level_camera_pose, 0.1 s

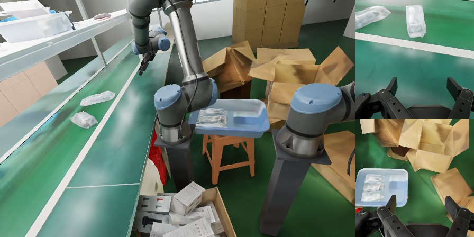R 548 109 819, 12 87 48, 96 1 -26, 87. L -330 406 1165, -65 75 -12, -18 1 98, 88. Camera 543, -8 58 81, 99 14 0
R637527455512587548596501474087 L418602541435575488482501598088

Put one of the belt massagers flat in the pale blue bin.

L409604541439578486480502598088
